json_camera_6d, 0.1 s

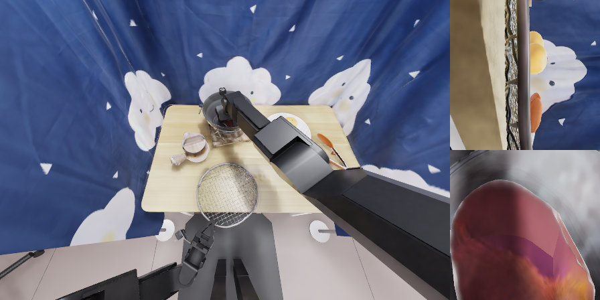R 9 -152 690, -12 17 98, 94 -30 17, 60. L -49 283 555, 45 -79 42, 0 -47 -88, 33. Base. Camera 638, 0 -48 -88
{"right": {"position": [0.009, -0.152, 0.690], "rotation": [-0.325, -0.938, 0.124, 0.938, -0.303, 0.166], "gripper": 0.060}, "left": {"position": [-0.049, 0.283, 0.555], "rotation": [-0.895, -0.394, 0.208, 0.003, -0.471, -0.882], "gripper": 0.033}, "base": [0.000, 0.000, 0.000]}

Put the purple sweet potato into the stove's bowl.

{"right": {"position": [0.012, -0.157, 0.690], "rotation": [-0.322, -0.939, 0.125, 0.940, -0.301, 0.160], "gripper": 0.074}, "left": {"position": [-0.049, 0.283, 0.555], "rotation": [-0.895, -0.394, 0.208, 0.002, -0.471, -0.882], "gripper": 0.034}, "base": [0.000, 0.000, 0.000]}
